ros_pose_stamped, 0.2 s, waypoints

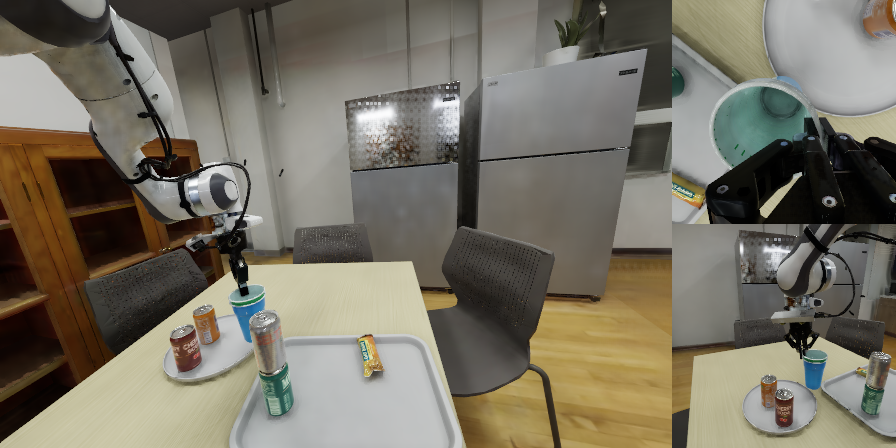R 603 156 167, -9 -10 -99, 63 76 -14, 7. Camera 87 -302 482, 92 30 -24, 29 -95 -10
pose: {position: {x: 0.6027, y: 0.1561, z: 0.1670}, orientation: {x: -0.340, y: -0.938, z: 0.065, w: 0.025}}
gripper: {position: 0.0074}

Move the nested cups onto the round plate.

pose: {position: {x: 0.6046, y: 0.1938, z: 0.1621}, orientation: {x: -0.367, y: -0.928, z: 0.067, w: 0.025}}
gripper: {position: 0.0077}
